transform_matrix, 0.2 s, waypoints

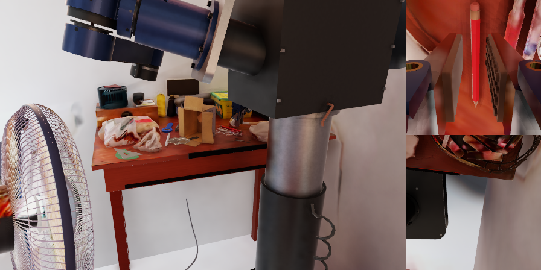R 333 -426 259, 2 1 -100, 0 -100 -1, 75. L 460 -142 50, 44 -18 -88, -37 86 -36, 14. Camera -552 466 405, 86 -38 -33, -40 -92 0
right matrix: 1.000 0.004 0.018 0.333 0.004 -1.000 0.009 -0.426 0.018 -0.009 -1.000 0.259; gripper: 0.075
left matrix: -0.820 -0.369 0.438 0.460 -0.481 0.859 -0.177 -0.142 -0.311 -0.356 -0.881 0.050; gripper: 0.014

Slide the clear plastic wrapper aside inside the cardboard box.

right matrix: 1.000 0.002 0.019 0.333 0.002 -1.000 0.009 -0.426 0.019 -0.009 -1.000 0.259
left matrix: -0.751 -0.616 0.239 0.462 -0.653 0.746 -0.131 -0.075 -0.097 -0.255 -0.962 0.135; gripper: 0.034
